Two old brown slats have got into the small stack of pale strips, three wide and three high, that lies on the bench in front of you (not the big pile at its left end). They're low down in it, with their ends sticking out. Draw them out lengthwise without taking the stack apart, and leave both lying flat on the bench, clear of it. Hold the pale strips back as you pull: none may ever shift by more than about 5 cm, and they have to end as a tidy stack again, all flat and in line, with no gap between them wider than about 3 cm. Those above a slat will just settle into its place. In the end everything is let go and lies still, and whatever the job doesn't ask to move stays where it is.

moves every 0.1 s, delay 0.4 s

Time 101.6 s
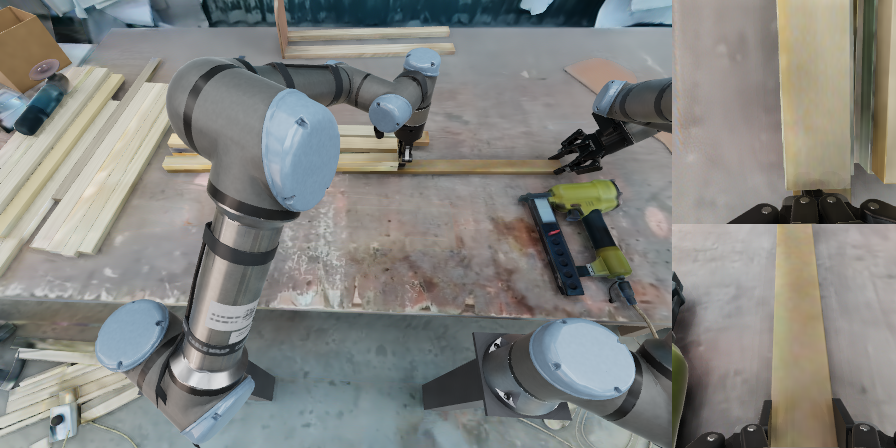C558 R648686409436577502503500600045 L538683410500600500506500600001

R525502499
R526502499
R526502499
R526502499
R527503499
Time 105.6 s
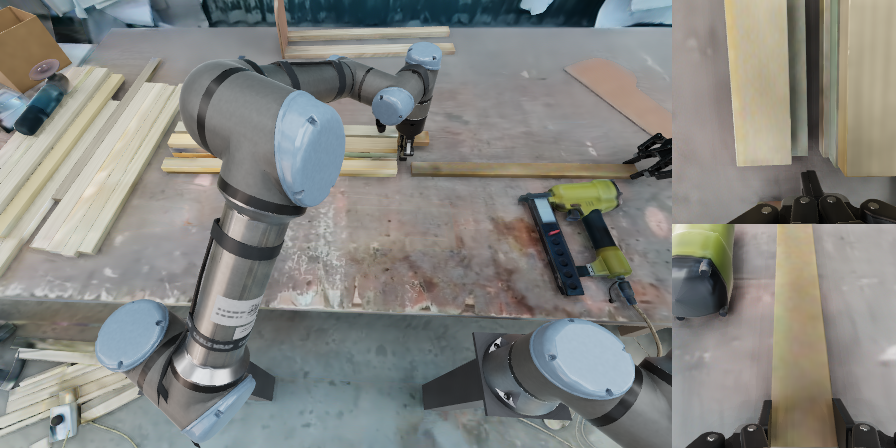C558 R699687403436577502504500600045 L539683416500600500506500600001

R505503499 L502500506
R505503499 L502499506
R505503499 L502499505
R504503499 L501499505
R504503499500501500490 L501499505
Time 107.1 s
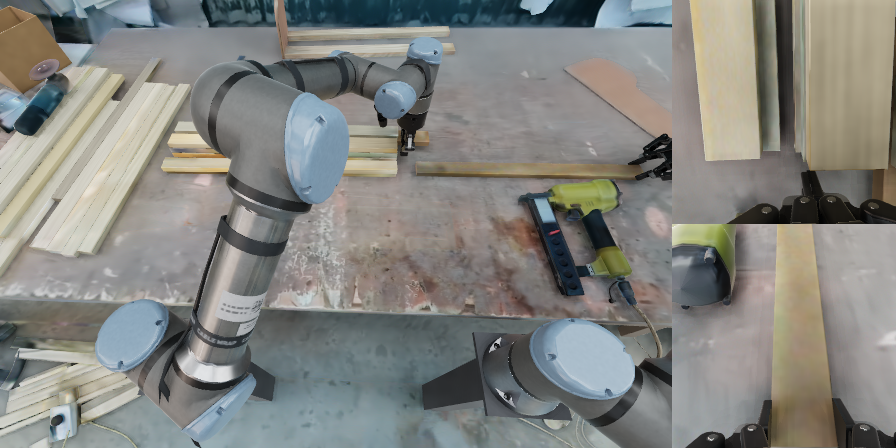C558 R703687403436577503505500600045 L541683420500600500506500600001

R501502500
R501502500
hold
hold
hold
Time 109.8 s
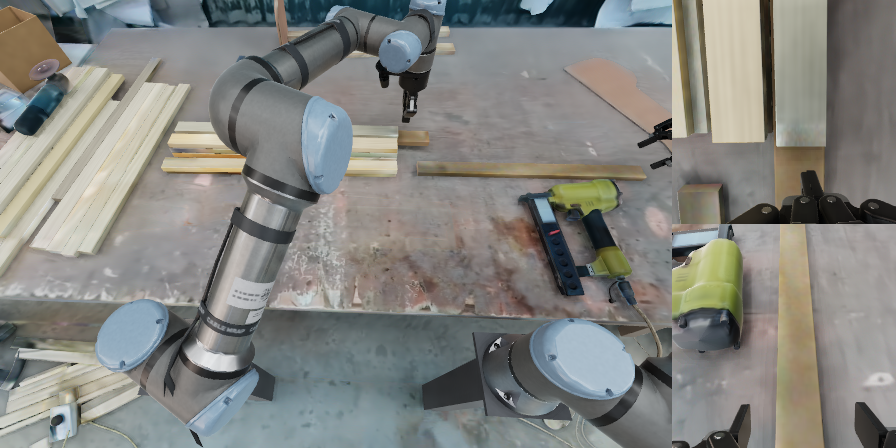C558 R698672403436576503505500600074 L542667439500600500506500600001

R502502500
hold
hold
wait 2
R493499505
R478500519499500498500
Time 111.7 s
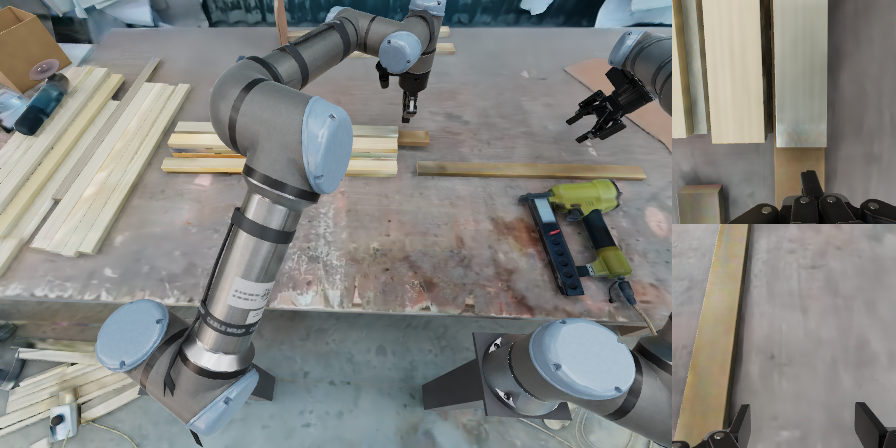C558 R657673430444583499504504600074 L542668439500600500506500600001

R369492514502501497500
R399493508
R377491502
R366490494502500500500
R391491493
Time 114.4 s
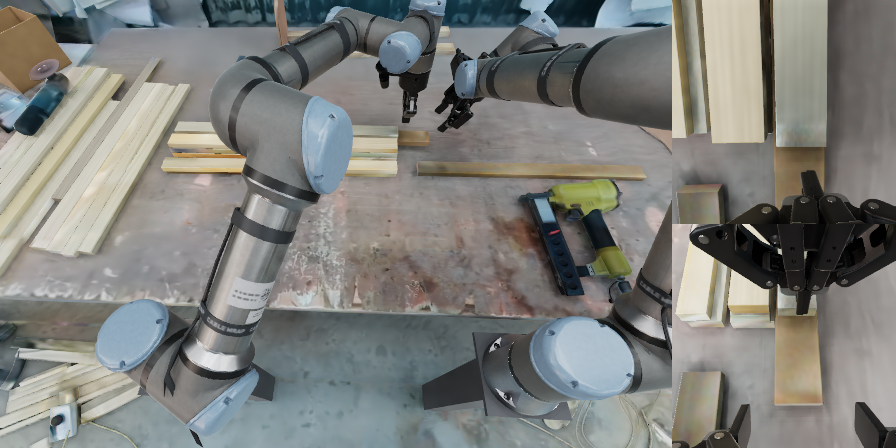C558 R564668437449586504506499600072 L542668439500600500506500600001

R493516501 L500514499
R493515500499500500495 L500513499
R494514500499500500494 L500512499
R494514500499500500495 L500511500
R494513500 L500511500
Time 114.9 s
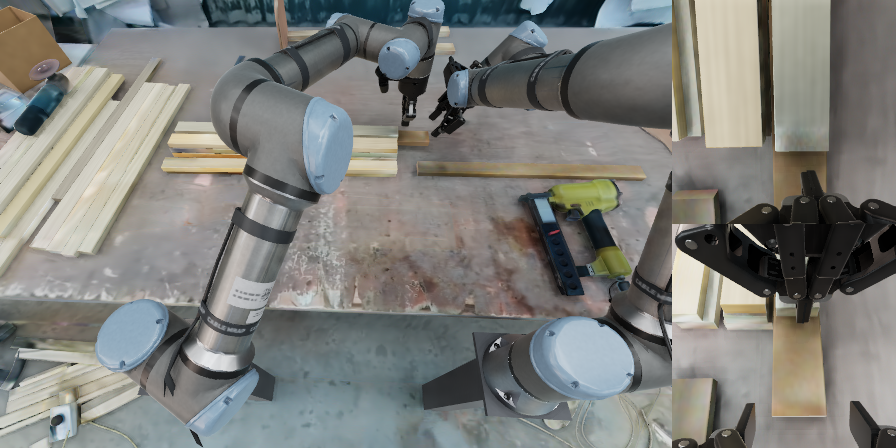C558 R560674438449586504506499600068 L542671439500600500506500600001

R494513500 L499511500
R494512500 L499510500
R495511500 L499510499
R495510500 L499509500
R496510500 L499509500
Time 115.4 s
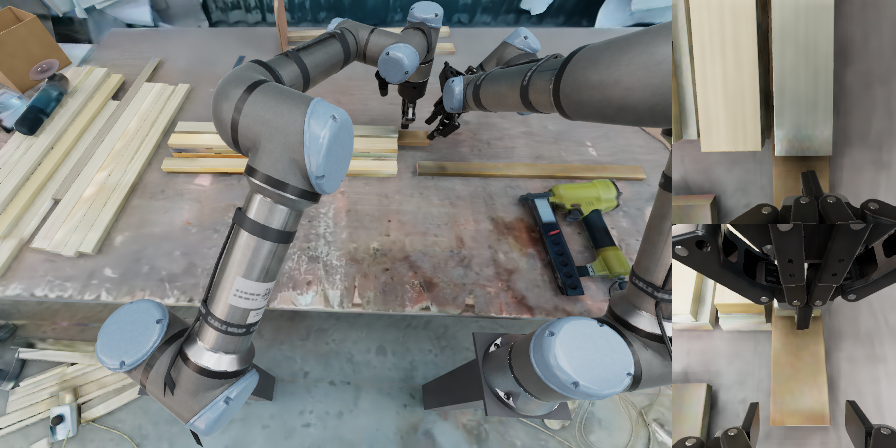C558 R559677438449586503506500600063 L542674439500600500506500600001

R496509500 L499508500
R496509500 L499508500
R497508500 L499507500
R497508499 L499507500
R498507499 L499507500
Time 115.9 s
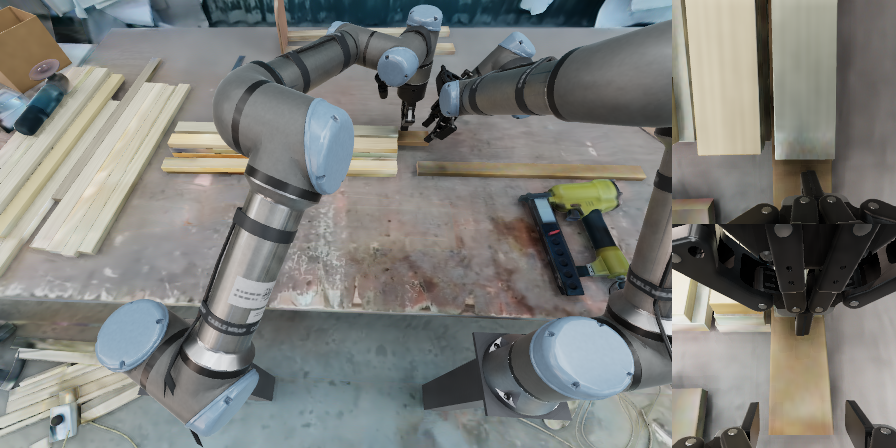C558 R557680438449586503506500600063 L542675439500600500506500600001

R498507499 L499507500
R498506500 L499507500
R498506500 L499506500
R498506500 L499506500
R498506500 L499506500
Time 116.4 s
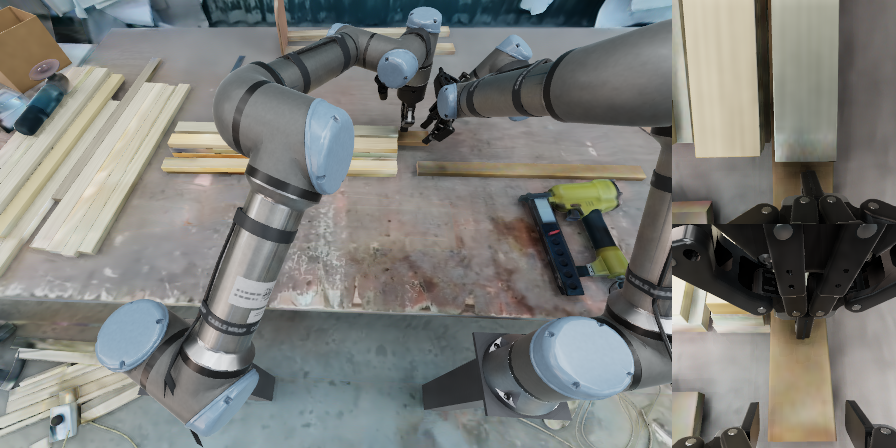C558 R556681438449586503506500600063 L542676439500600500506500600001

R498506500 L499506500
R498506500 L499506500
R498505499500500500463 L499504500
R499504499500500500463 L499503500
R499502499500500500460
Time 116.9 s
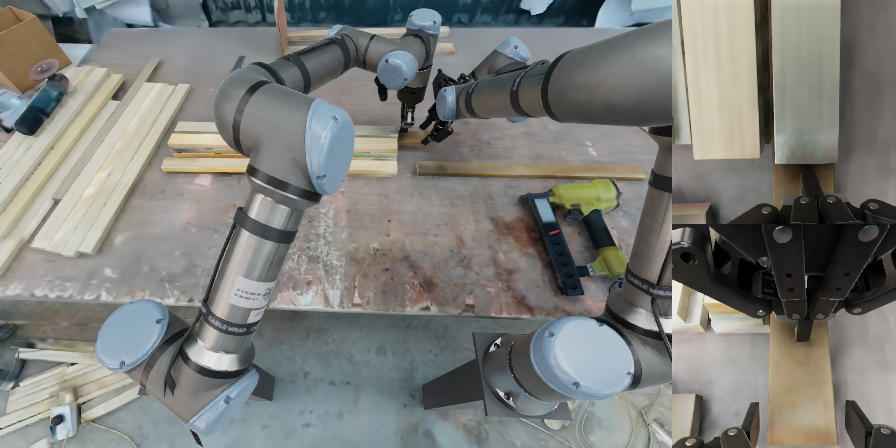C558 R556682438449586503506500600063 L542677439500600500506500600001

R500502499500500500460
R500501500499500500460
R500501500499500500460
R500501500499500500460
hold
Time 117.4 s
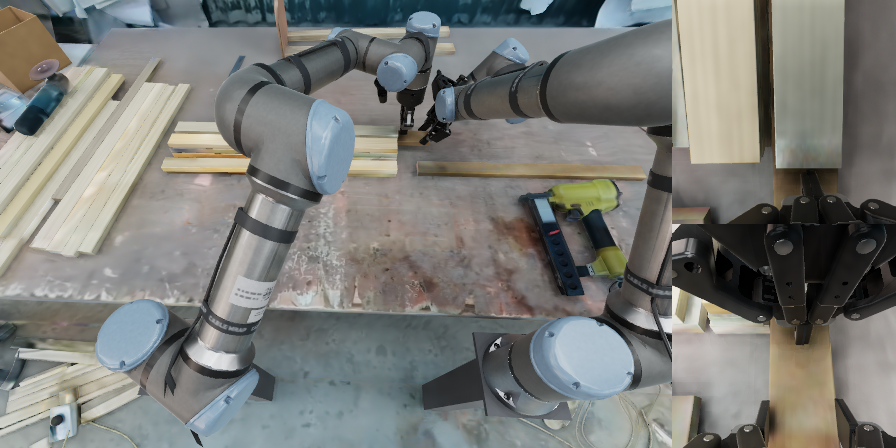C558 R555683438449586503506500600048 L542679439500600500506500600001

hold
R501501500
hold
R505501500
R508500499
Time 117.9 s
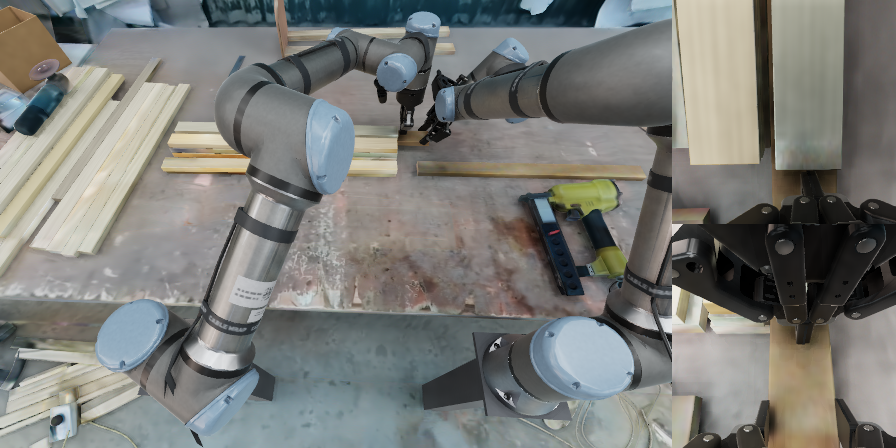C558 R555683438449586503506500600048 L541679439500600500506500600001

R514500499
R519500499
R522500498
R525500498
R526500498
R500500500
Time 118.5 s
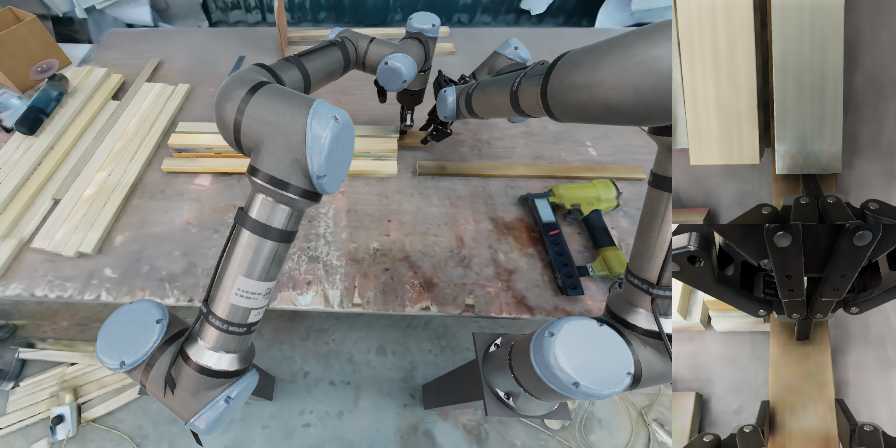C558 R556683438448586503506501600048 L541679439500600500506500600001

R500500500
R494496500
R494495500
R495494499
R497494499
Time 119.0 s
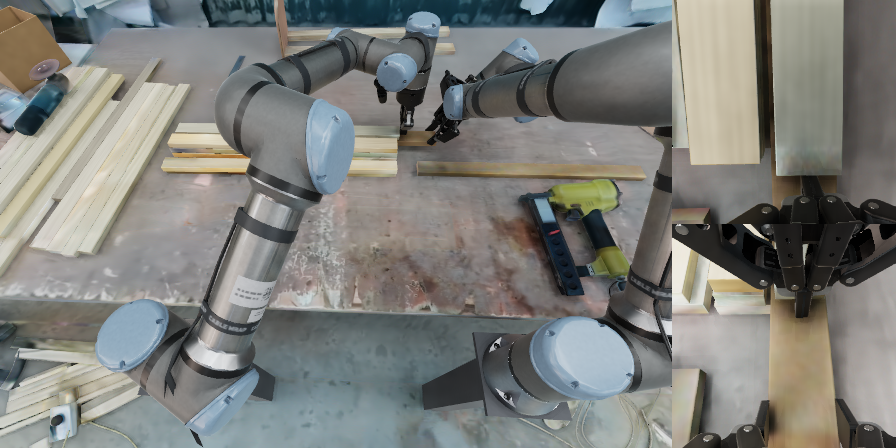C558 R561683438448585502506501600048 L541679439500600500506500600001

R498494499
R499496500
R499497500
R499497500
R499497500
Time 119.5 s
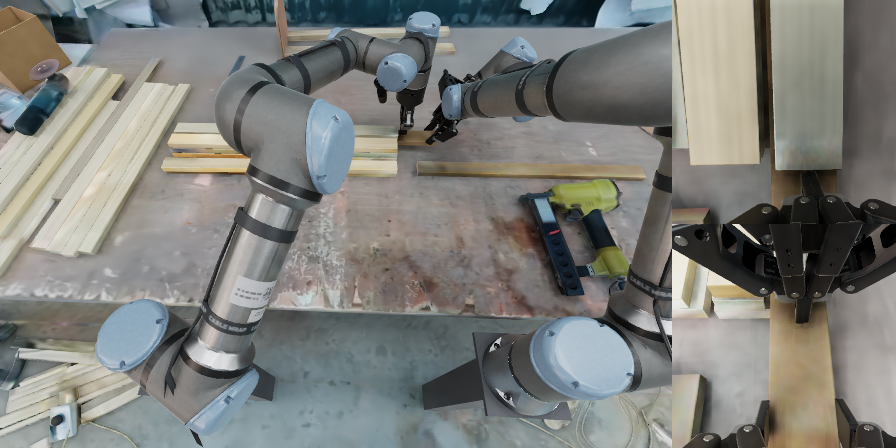C558 R560682438449586502506501600048 L541679439500600500506500600001

R500498500 L500498500
R502499500 L500496500
R505500499 L500496500
R508500499 L500496500
R514501499 L500497500
R519501499 L500498500
R522501498
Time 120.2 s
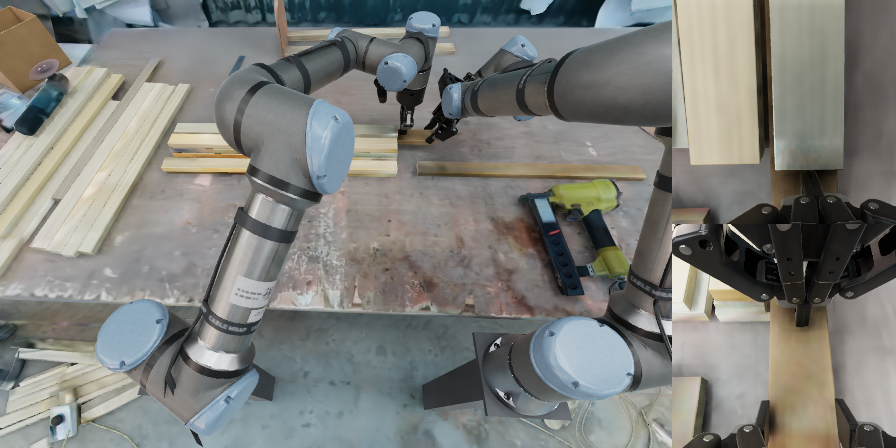C558 R559682438449586503506501600048 L541679439500600500506500600001

R524501498
R526500499
R526500499
R527500499
R526500499
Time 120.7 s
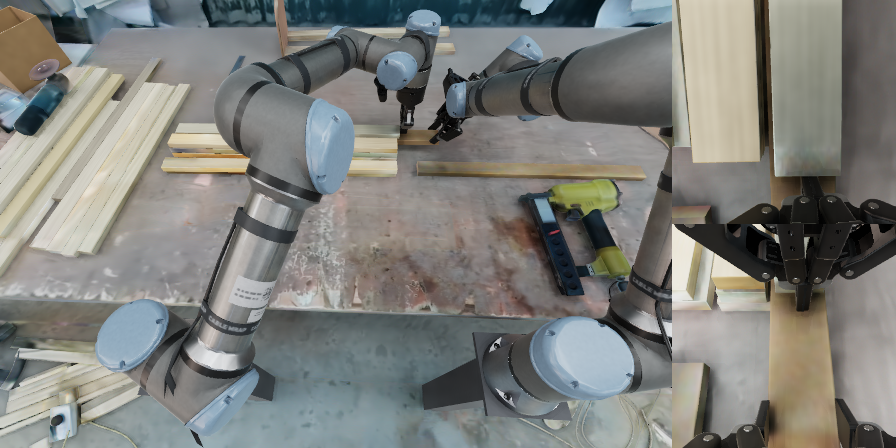C558 R563682437449586503506500600048 L541678439500600500506500600001

R520500500
R520500500
R521500500
R523500500
R525500500
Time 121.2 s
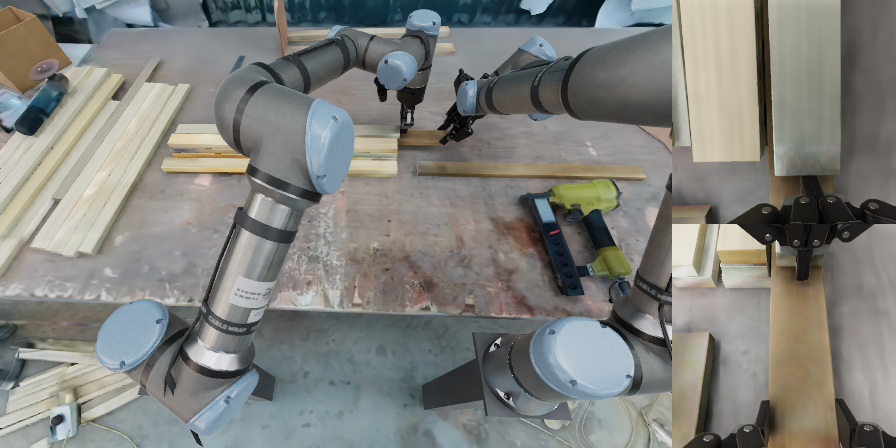C558 R570682436449586502506501600048 L542678439500600500506500600001

R526500500
R526500499
R526501499
R526501499
R521501500
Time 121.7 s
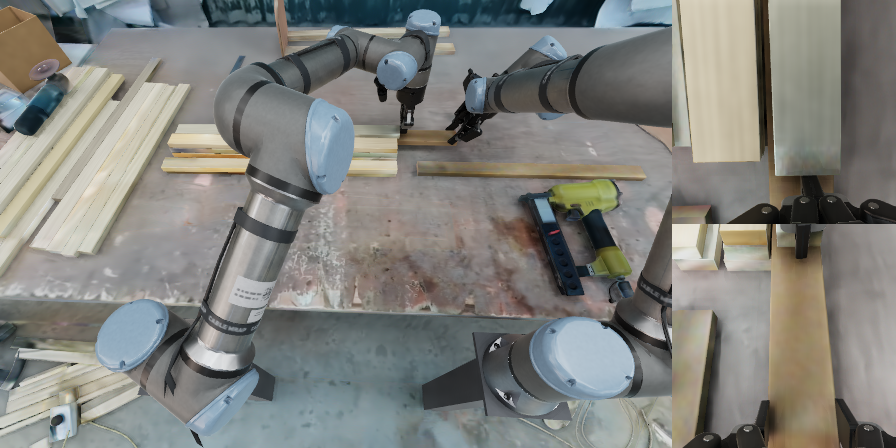C558 R576682436449586503506501600048 L541678439500600500506500600001

R521501500
R521502500
R523502499
R525503499
R526503499
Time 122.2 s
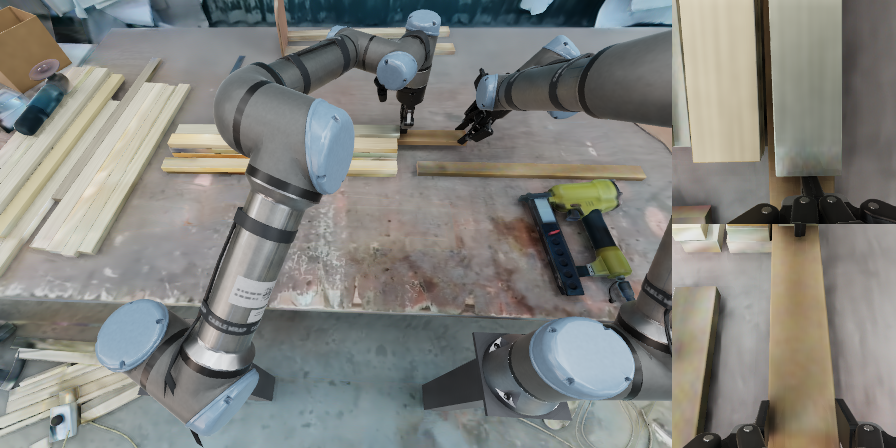C558 R584681436449586503506500600048 L541678439500600500506500600001

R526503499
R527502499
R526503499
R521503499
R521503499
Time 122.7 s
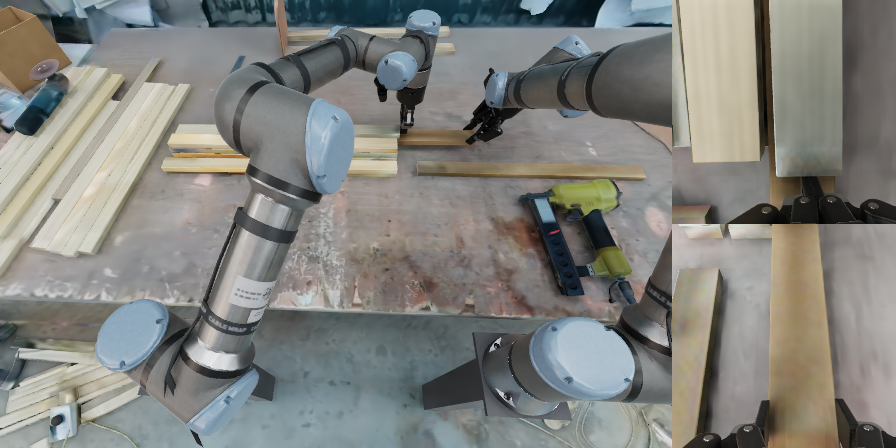C558 R590681435449586503506500600048 L541678439500600500506500600001

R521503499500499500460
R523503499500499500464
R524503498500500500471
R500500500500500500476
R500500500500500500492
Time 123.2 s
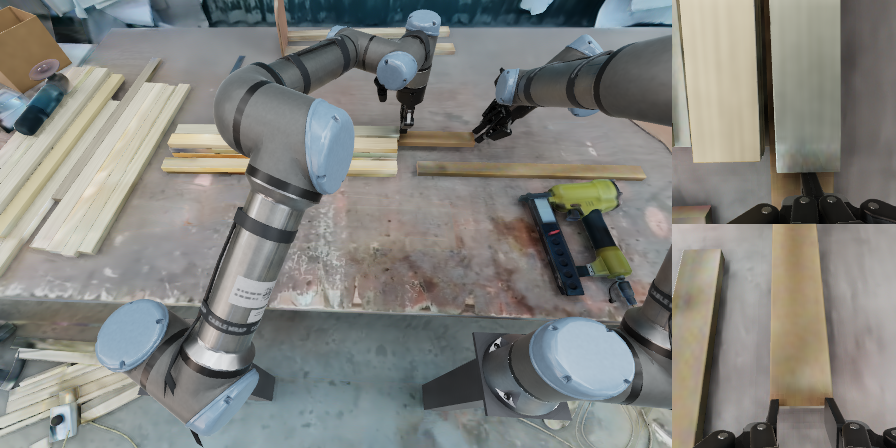C558 R597681435449586503506500600032 L541678439500600500506500600001

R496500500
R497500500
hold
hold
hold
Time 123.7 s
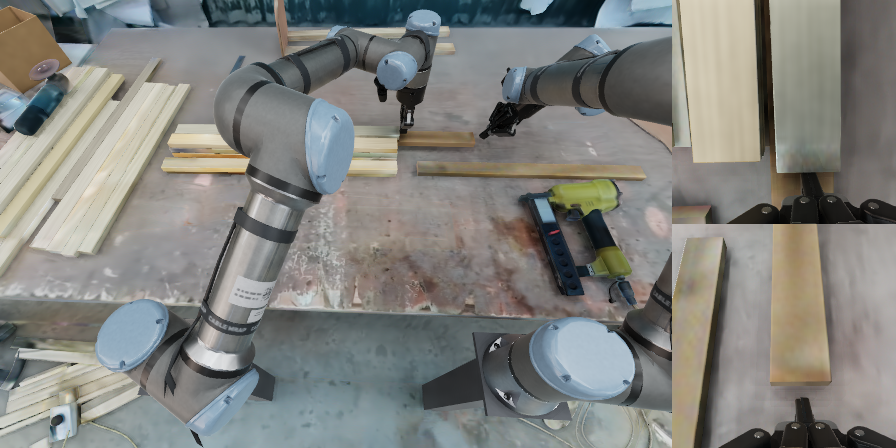C558 R600681435449586503506500600000 L541678439500600500506500600001

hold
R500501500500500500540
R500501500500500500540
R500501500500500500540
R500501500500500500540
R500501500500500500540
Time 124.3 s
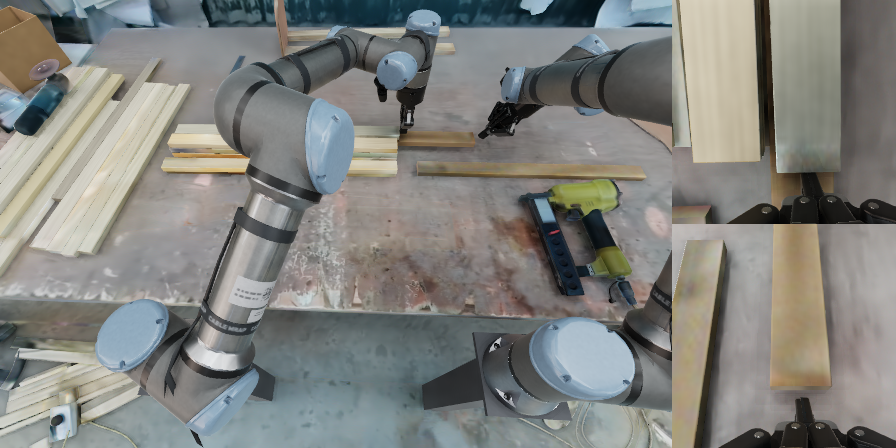C558 R600681435449586503505500600000 L541678439500600500506500600001

R500501500500500500540
R500501500500500500530
R500501500500500500530
R500501500500500500517
hold
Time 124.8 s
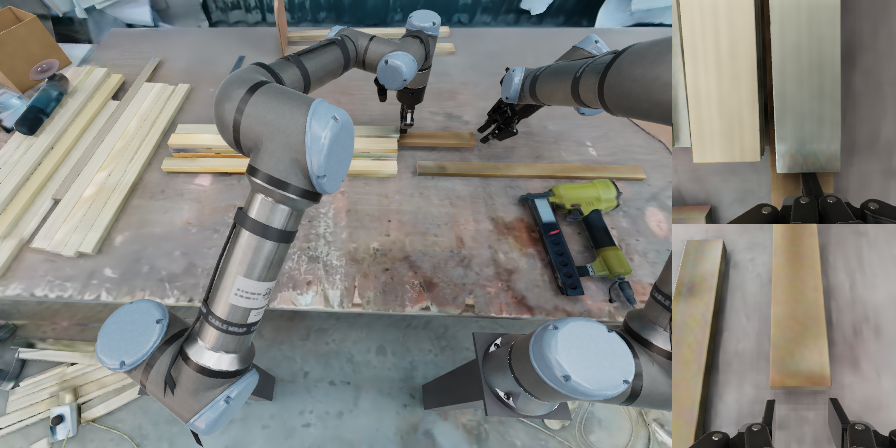C558 R600681435449586503505500600040 L541678439500600500506500600001

hold
hold
hold
hold
hold
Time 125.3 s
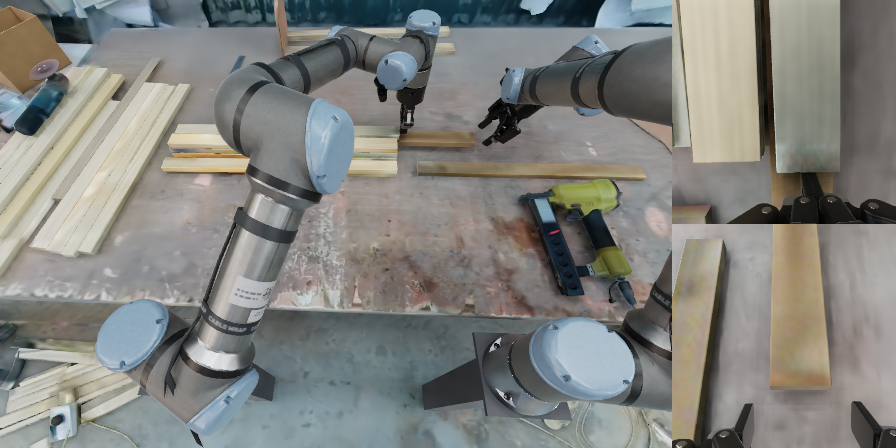C558 R600681435449586503505500600070 L541678439500600500506500600001

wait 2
R495500500
R490501500
R486501501
R483501501
R483501501
R484501501
R488500501
R489500501500501500493
R490500501500501500493
R490500501500501500493
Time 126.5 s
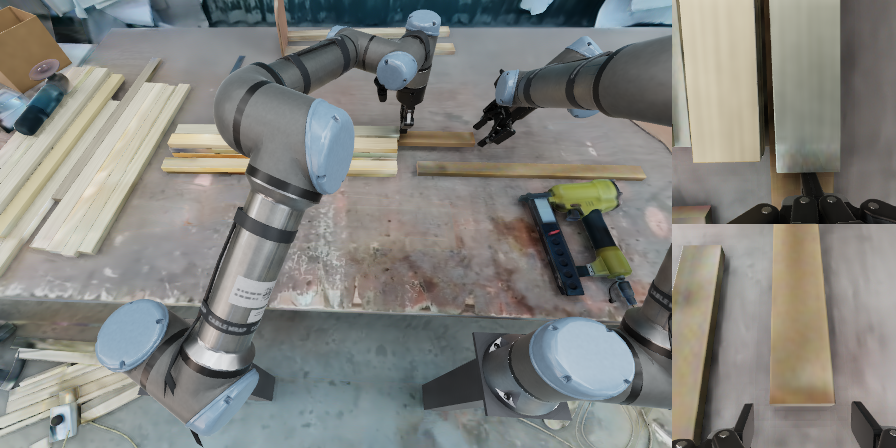C558 R596682435449586503505500600070 L541678439500600500506500600001

R490500501
R491500501
R492500501
R492500501
R493500501
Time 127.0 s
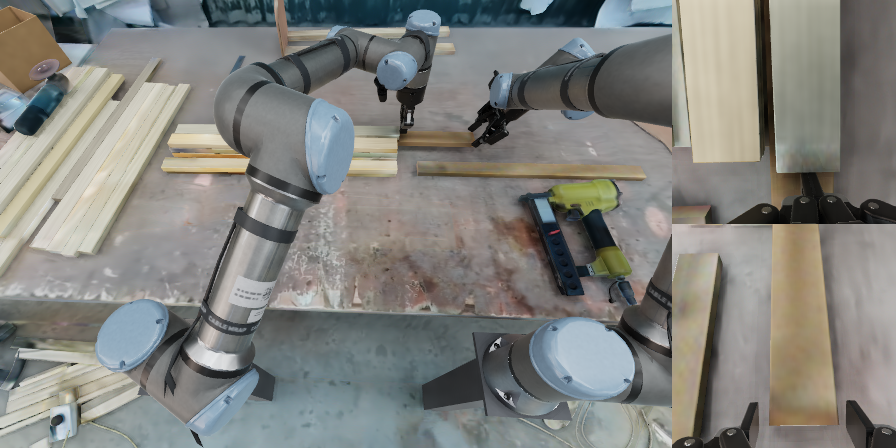C558 R593683435449586503506500600063 L541678439500600500506500600001

R494501501
R494501501
R495501501
R495501501
R496501500
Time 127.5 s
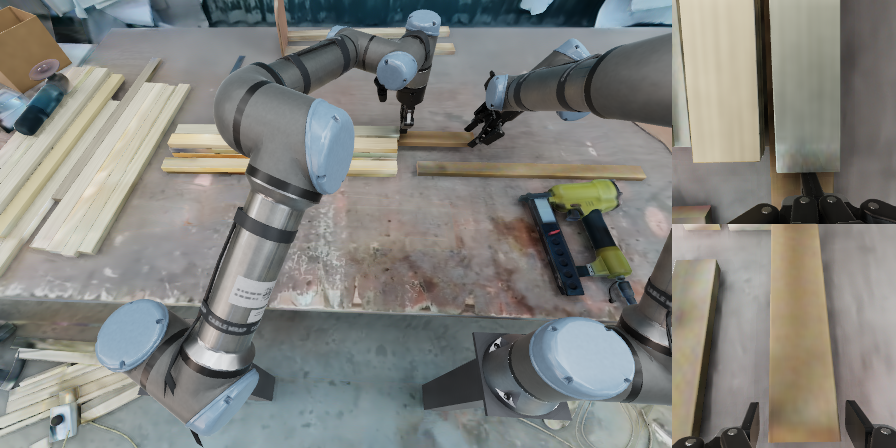C558 R590683435449586503506500600063 L541678439500600500506500600001

R496501500
R496501500
R496501500
R496502500
R496502500
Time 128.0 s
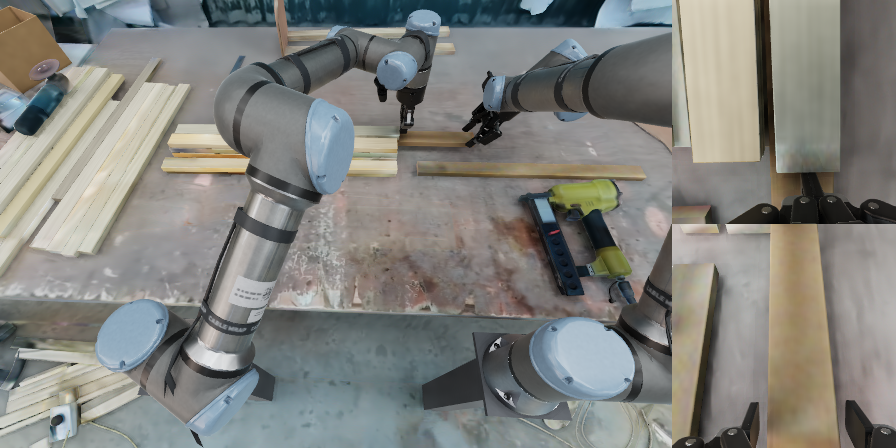C558 R589683436449586503506500600063 L541678439500600500506500600001

R496502500
R497501500500500500463
R498500500500500500463
R499499500500500500460
R500498500500500500460
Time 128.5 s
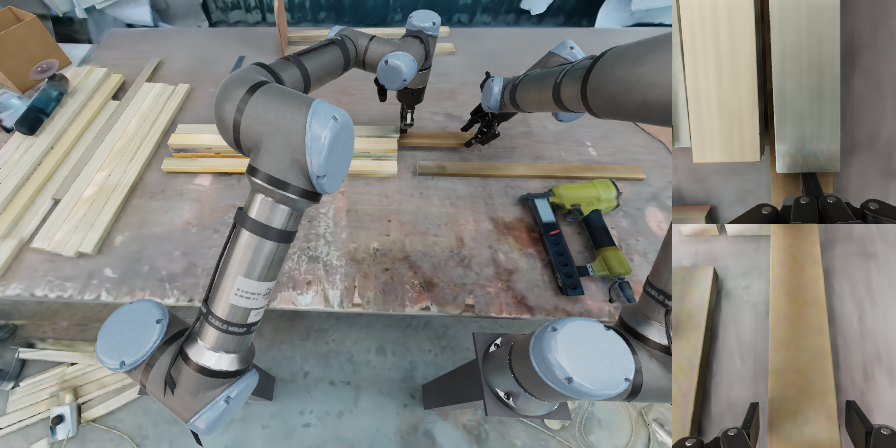C558 R588684436449586503506500600063 L541678439500600500506500600001

R500498500500500500460
R500498500500500500460
R500498500500500500460
hold
hold
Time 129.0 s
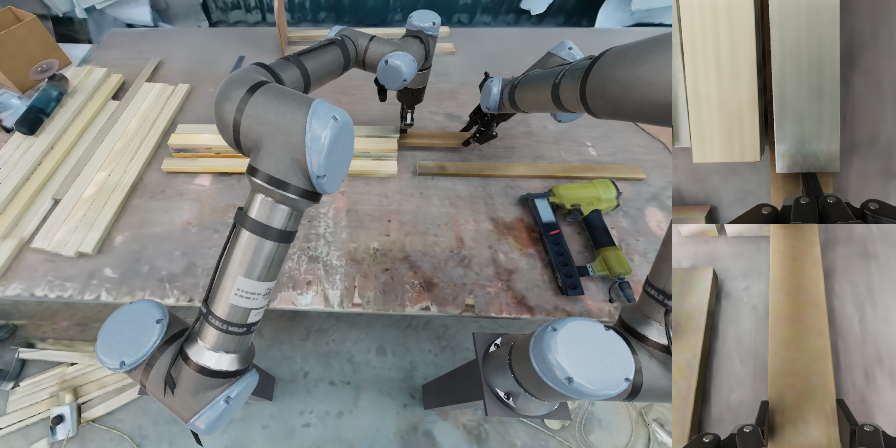C558 R587684436449586503506500600048 L541678439500600500506500600001

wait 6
R501500501
R502499501
R505500500
R508500500
R514500499
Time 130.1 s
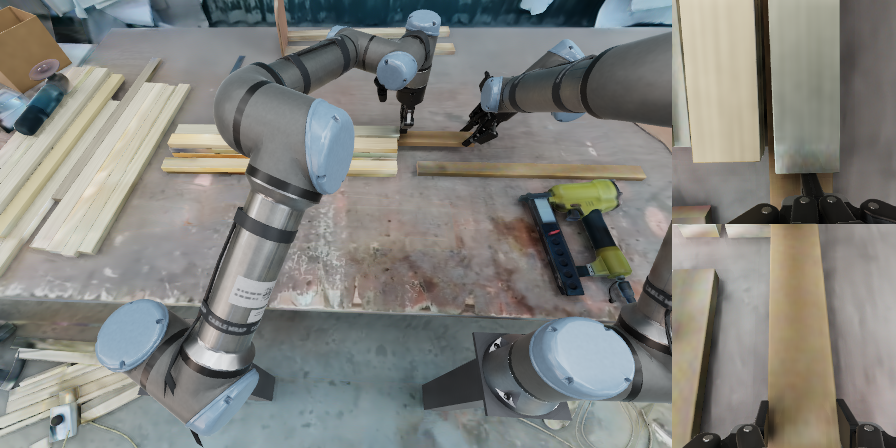C558 R587683436449586503506500600049 L541678439500600500506500600001

R518501498
R522501498
R524502498
R525502498
R525503498
R525503497
R523503497
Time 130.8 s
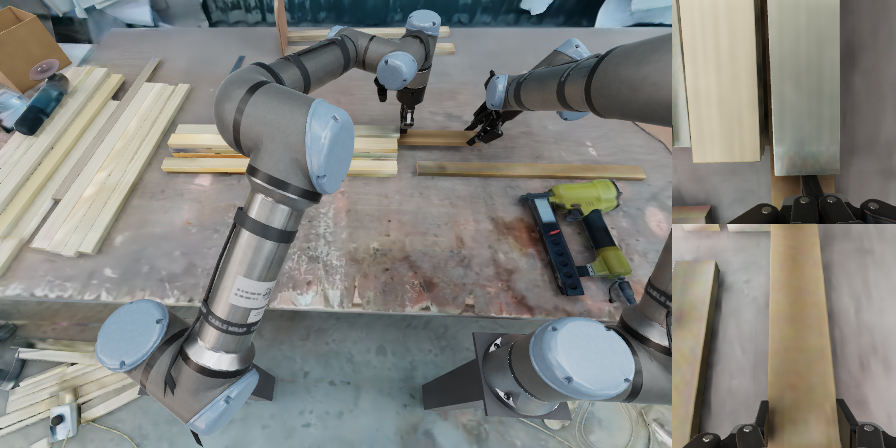C558 R591683436449586504506499600049 L541678439500600500506500600001

R524503497
R524503497
R525503498
R525503498
R526503498
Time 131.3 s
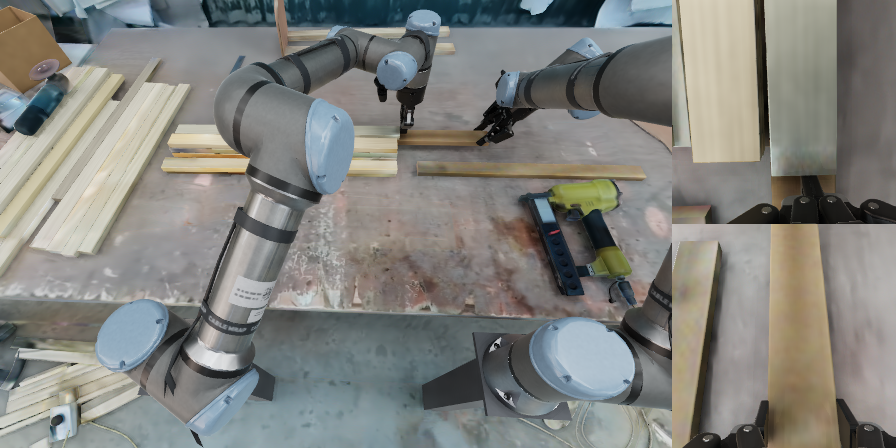C558 R598682435449586504506499600049 L541678439500600500506500600001

R526503497
R526503497
R524503497
R524503497
R524503497
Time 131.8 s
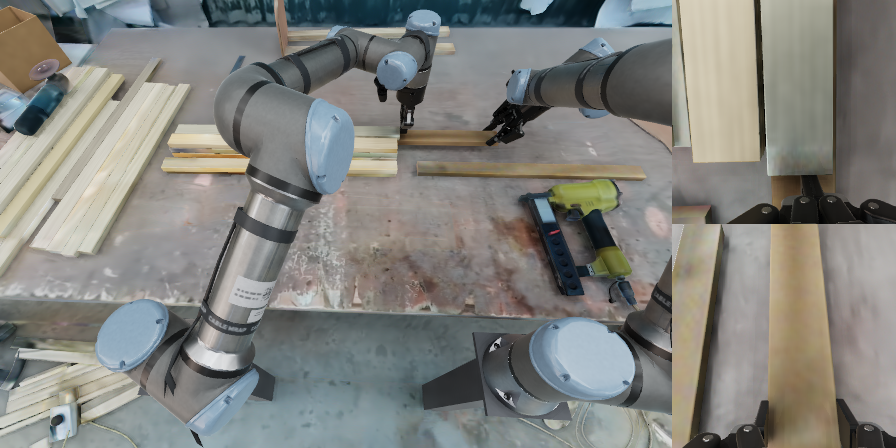C558 R605682435449586504506499600049 L541678439500600500506500600001

R525503497
R525503497
R525503498
R526503498
R526503498
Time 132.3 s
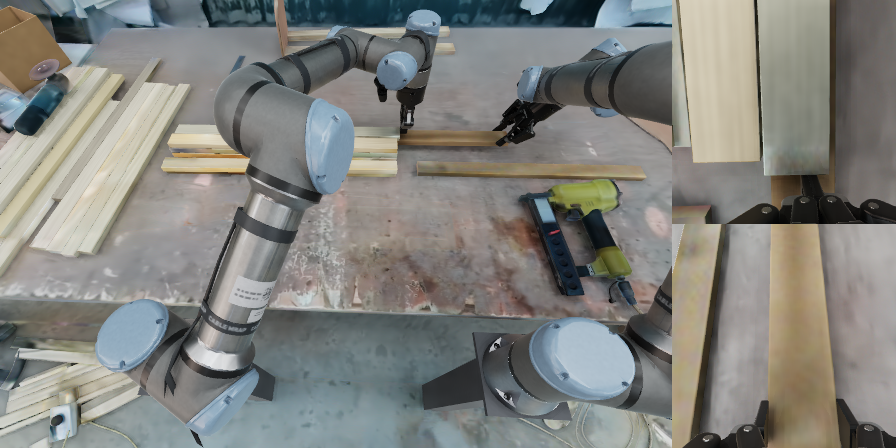C558 R612682434449586504506499600049 L541678439500600500506500600001

R524503497
R524503497
R524503497
R524503497
R525503497
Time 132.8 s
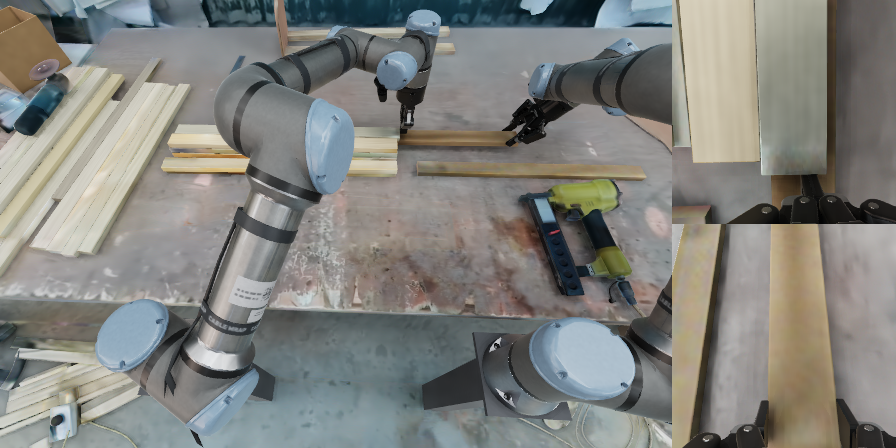C558 R620682434449586504506499600049 L541678439500600500506500600001

R525503497
R526503497
R526503497
R524503497
R524503497
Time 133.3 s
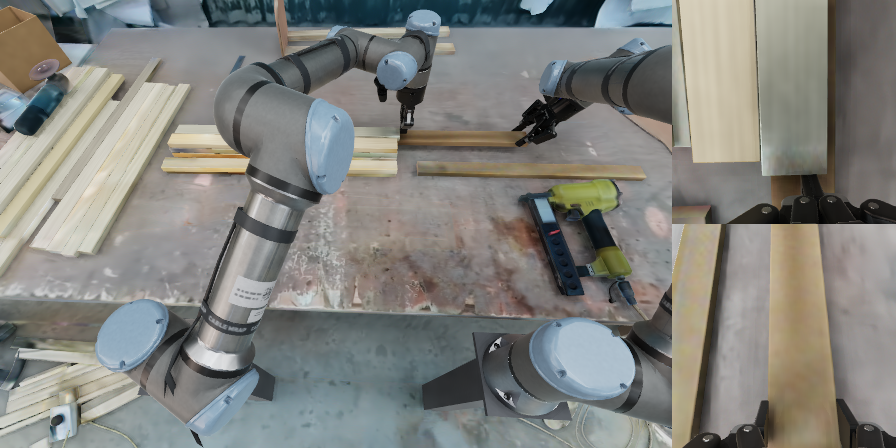C558 R627682434449586504506499600049 L541678439500600500506500600001

R524503497
R524503497
R525503497
R525503497
R526503497
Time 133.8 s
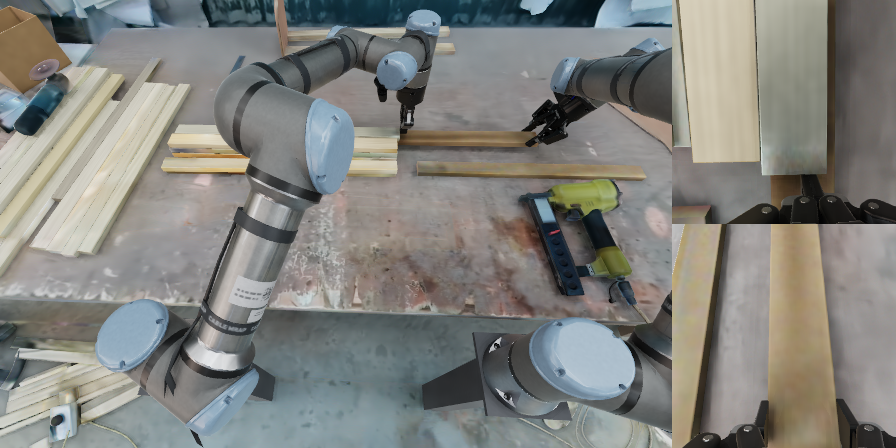C558 R634682433449586504506499600049 L541678439500600500506500600001

R526503497
R524503497
R524503496
R524503496
R524504496
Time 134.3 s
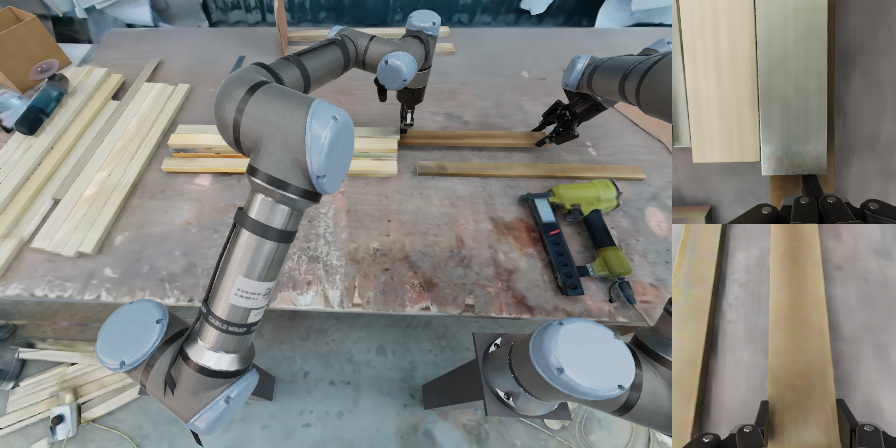C558 R641682433449586504506499600049 L541678439500600500506500600001

R525504496
R525504496
R525503496
R526503496
R524503496
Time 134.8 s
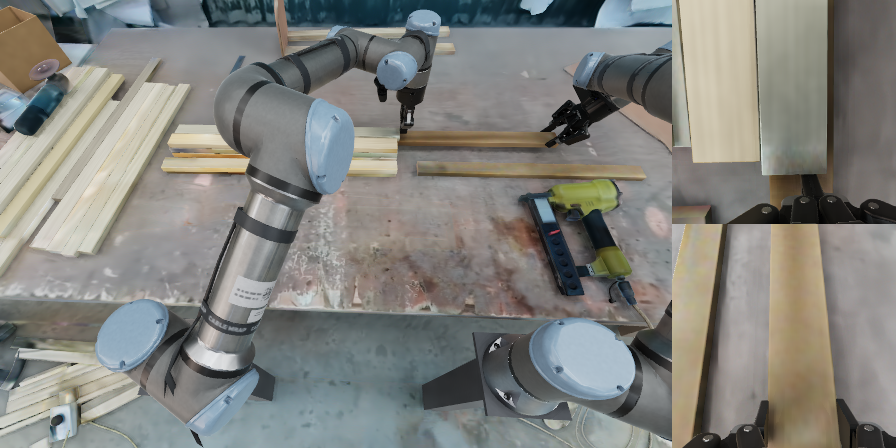C558 R648682432449586504506499600049 L541678439500600500506500600001

R524503496
R524503496
R524503496
R525503496
R525504496
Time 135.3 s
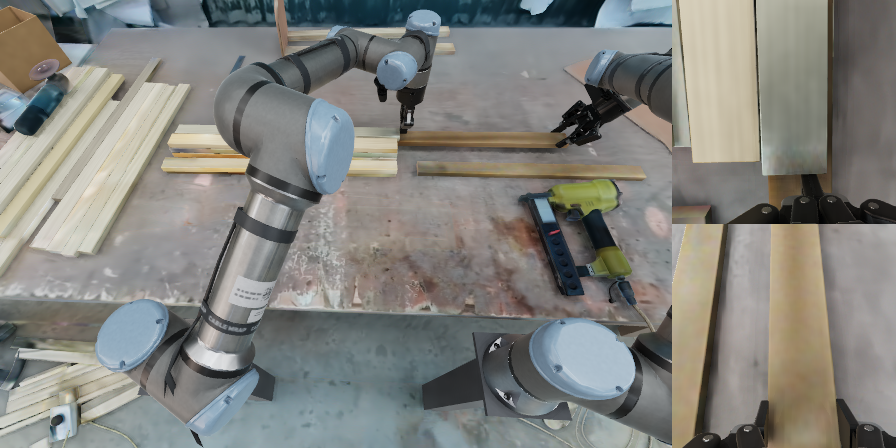C558 R655682431449586504506499600049 L541678439500600500506500600001

R525504496
R525504496
R524503496
R524503496
R524503496
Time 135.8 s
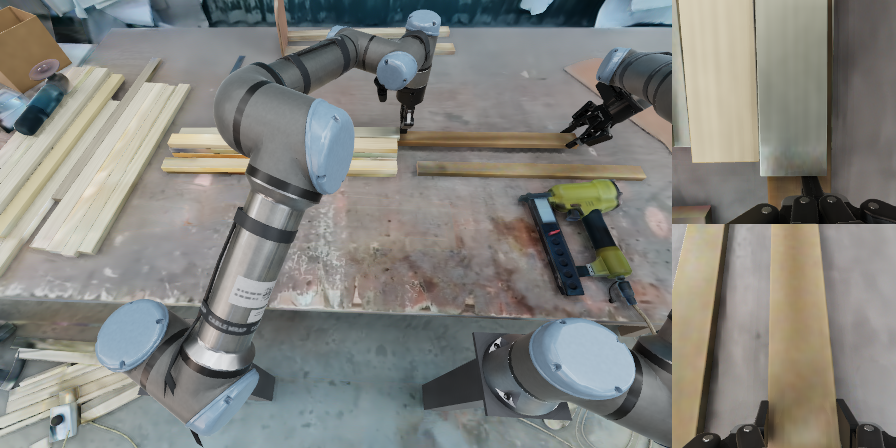C558 R663682431449586504506499600049 L541678439500600500506500600001

R524503496
R525504496
R525504496
R525504496
R525504495
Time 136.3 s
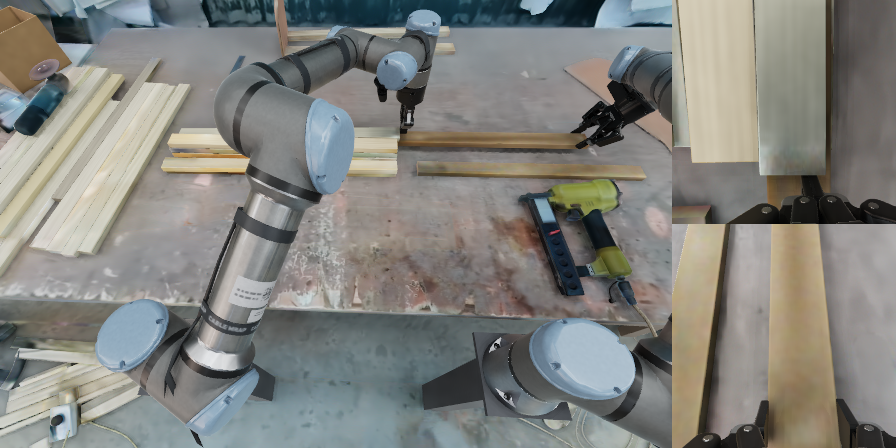C558 R670682430449586504506499600049 L541678439500600500506500600001

R523503496
R524503495
R524503496
R525503496
R525504496
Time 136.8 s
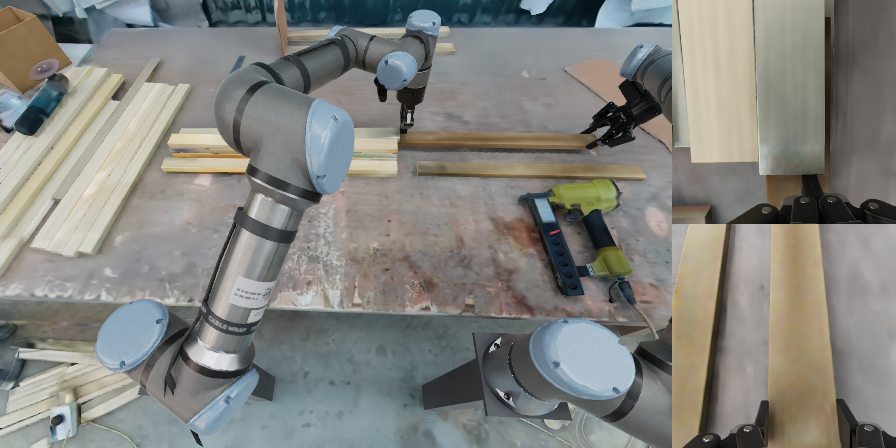C558 R677682429449586504506499600049 L541678439500600500506500600001

R525504496499501500490
R525504495
R525504495
R523504496
R524503496
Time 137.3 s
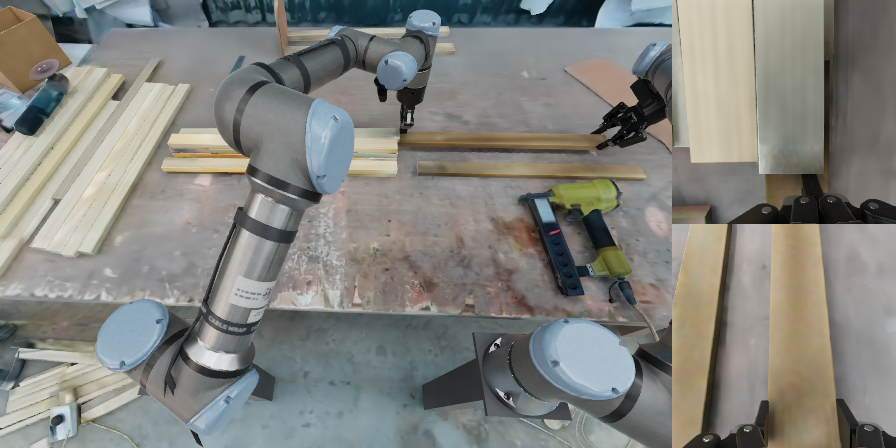C558 R684682428449586504506499600049 L541678439500600500506500600001

R524503496
R524503496
R525504496
R525504496
R525504495
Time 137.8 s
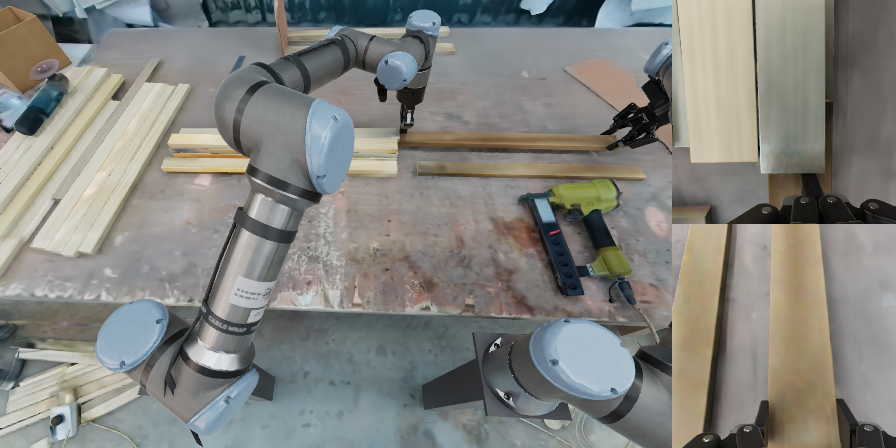C558 R691682428449586504507500600049 L541678439500600500506500600001

R525504495
R523504496
R522506496
R521507496
R519509496
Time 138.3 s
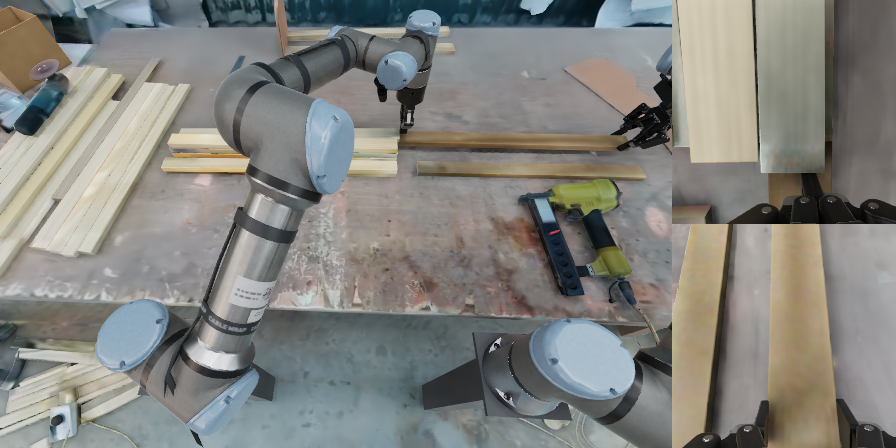C558 R698682427449586504507500600049 L541678439500600500506500600001

R517509497
R516510497
R514509497
R513509497
R512508497
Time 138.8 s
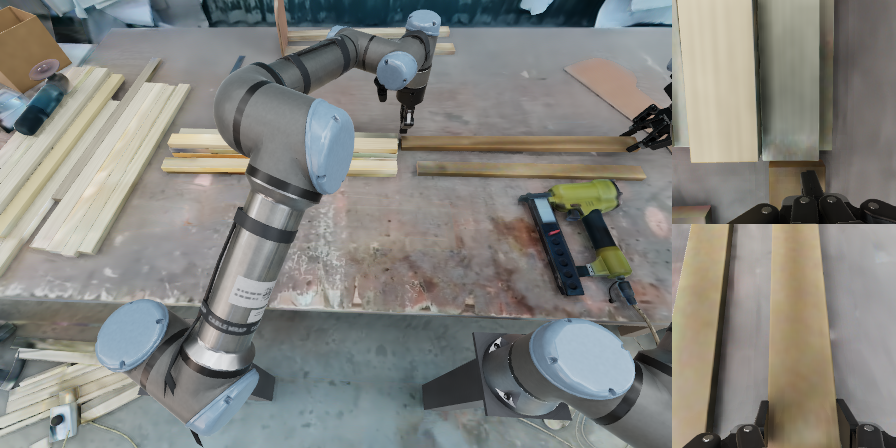C558 R705683426449586504507500600049 L541678439500600500506500600001

R511508497
R510507497
R509507498
R508507498
R507506498
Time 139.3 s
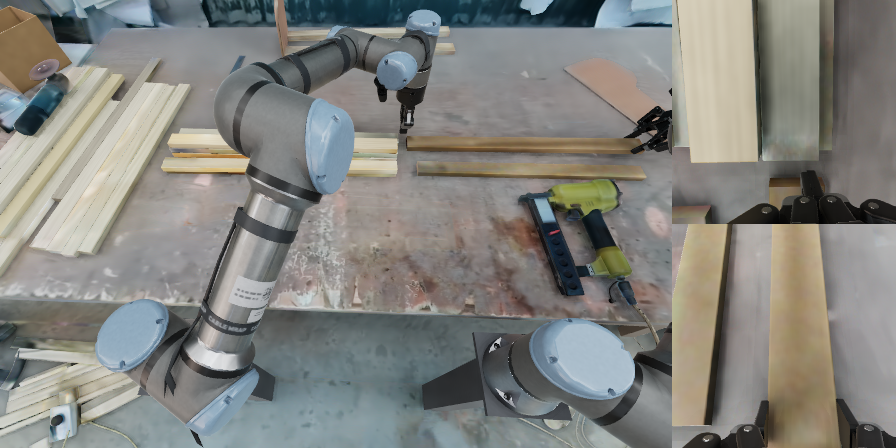C558 R709685426449586504507500600049 L541678439500600500506500600001

R506506498
R506506498
R505506498
R505506498
R505506498
